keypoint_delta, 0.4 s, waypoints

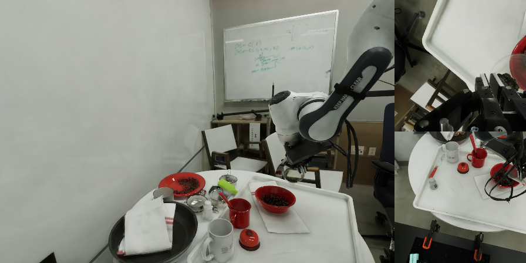R 401 355 701, 40 88 23, -91 41 3, 6. Camera 546, -1 24 97, 100 6 0

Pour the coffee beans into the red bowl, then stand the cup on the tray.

R458549507526452557540451564
